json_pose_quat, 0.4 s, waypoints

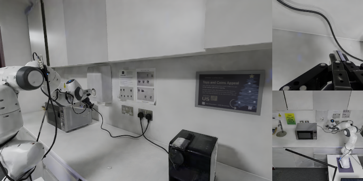R 290 -580 234, 15 -60 -79, 97 24 0, 0. Camera -759 83 554, 63 -77 -13, -78 -63 -1
{"arm": {"position": [0.290, -0.580, 0.234], "rotation": [0.257, 0.583, 0.744, -0.200], "gripper": 0.000}}

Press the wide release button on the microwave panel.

{"arm": {"position": [0.379, -0.439, 0.209], "rotation": [0.273, 0.542, 0.768, -0.204]}}
